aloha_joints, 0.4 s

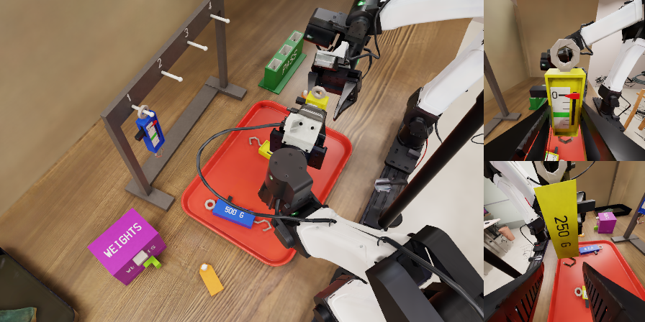R joints 7 79 52 -58 -73 -73, 203 -59 227, -9 95 -29, 98 4 -18, 55. L joints -26 73 21 57 59 -6, 207 -13 262, 9 -99 6, -100 -9 3, 36. Camera 110 415 794, 26 -44 -86, -86 -51 0
[-0.459, 1.265, 0.365, 0.991, 1.022, -0.104, 0.39, 0.121, 1.372, 0.910, -1.011, -1.277, -1.271, 0.59]

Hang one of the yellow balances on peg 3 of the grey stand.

[-0.504, 1.272, 0.365, 0.971, 0.802, -0.076, 0.27, -0.093, 1.296, 0.918, -1.107, -1.275, -1.431, 0.60]
